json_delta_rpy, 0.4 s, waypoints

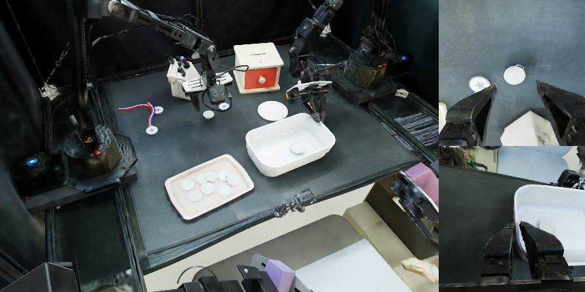R -144 -167 72, -86 8 -51, -3 98 20, 5. L 89 95 37, 0 1 -100, 3 100 1, 58. Camera -635 377 680, 62 -28 -73, -41 -91 0

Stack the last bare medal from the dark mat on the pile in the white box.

{"right": {"grip": 0.01}, "left": {"position": {"x": 0.0, "y": 1.1, "z": -27.4}, "rotation": {"roll": 0.2, "pitch": 0.0, "yaw": 0.1}, "grip": 0.93}}
